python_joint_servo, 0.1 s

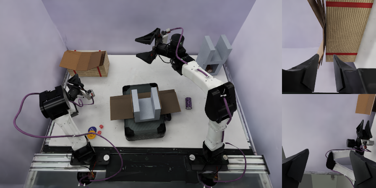R joints 25 109 94 15 -39 90, 432 46 374, 43 90 1, 1 1 -100, 91. L joints 27 115 35 78 47 89, 443 422 129, 94 -34 -2, -4 -3 -100, 35. Camera -203 21 949, 54 2 -84, 0 -100 -2
right.servo_j([0.432, 1.900, 1.643, 0.261, -0.686, 1.565])
right.gripper.move(0.091)
left.servo_j([0.472, 2.004, 0.608, 1.364, 0.827, 1.555])
left.gripper.move(0.035)

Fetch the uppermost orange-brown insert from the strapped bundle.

right.servo_j([0.431, 1.902, 1.642, 0.257, -0.681, 1.565])
left.servo_j([0.453, 2.030, 0.660, 1.362, 0.845, 1.573])
left.gripper.move(0.036)
